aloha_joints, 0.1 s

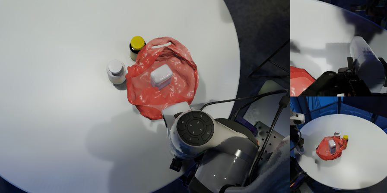R joints 13 -15 -7 -172 -2 156 -2, 307 33 88, 0 0 -100, -18 98 0, 36. Camera 314 199 1184, 14 -21 -97, -83 -56 0
[0.221, -0.254, -0.120, -3.010, -0.038, 2.728, -0.029, 0.41]

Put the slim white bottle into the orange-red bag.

[0.221, -0.262, -0.119, -3.013, -0.039, 2.723, -0.027, 0.00]
